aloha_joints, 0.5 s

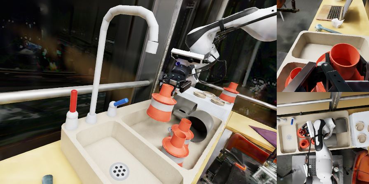R joints -24 34 17 -97 47 93 49, 583 125 278, -25 87 -43, 96 27 -2, 47. Camera 313 576 428, 64 -69 -34, -66 -72 23
[-0.416, 0.595, 0.300, -1.686, 0.816, 1.626, 0.861, 0.52]

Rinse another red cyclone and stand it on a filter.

[-0.369, 0.548, 0.353, -1.765, 0.878, 1.646, 0.868, 0.07]
